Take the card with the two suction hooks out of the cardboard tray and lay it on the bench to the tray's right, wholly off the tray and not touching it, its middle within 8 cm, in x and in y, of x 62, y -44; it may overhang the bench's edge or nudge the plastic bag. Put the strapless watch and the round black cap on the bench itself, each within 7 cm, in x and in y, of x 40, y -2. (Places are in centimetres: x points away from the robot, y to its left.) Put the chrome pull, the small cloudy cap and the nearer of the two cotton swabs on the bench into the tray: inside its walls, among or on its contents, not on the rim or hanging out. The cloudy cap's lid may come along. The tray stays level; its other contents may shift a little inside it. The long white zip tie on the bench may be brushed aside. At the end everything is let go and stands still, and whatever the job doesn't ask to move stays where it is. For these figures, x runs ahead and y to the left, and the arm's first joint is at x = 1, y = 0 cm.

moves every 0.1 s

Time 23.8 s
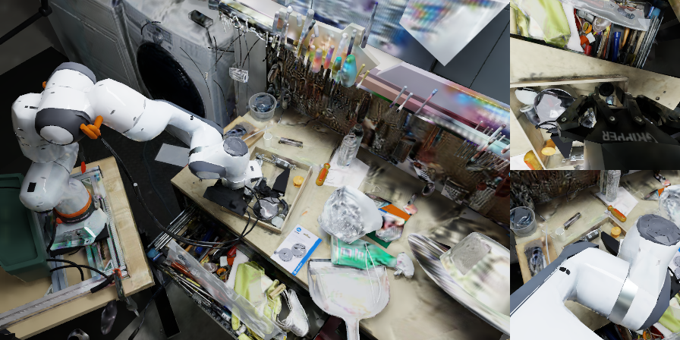C555 R476799422493600505412492546045e383666417

R499514504
R499511504
R499508503
R500506503
R499505502
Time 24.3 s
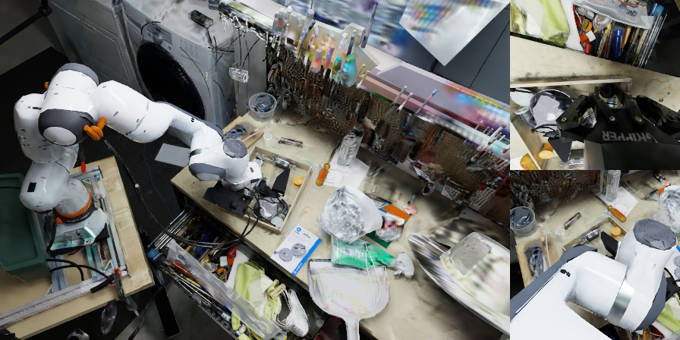C555 R476802422494600505411492545045e384666417

R499503501
R499502500
R499501499
R499501499
R499501499
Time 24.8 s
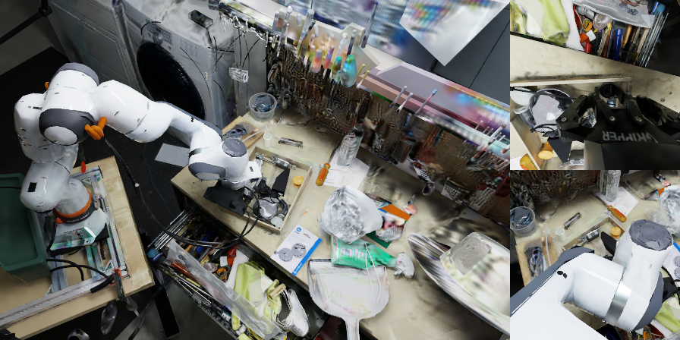C555 R476802423494600504411493546045e385667417

R499501499
hold
hold
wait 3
R499501499500500500460
R499501499500500500460
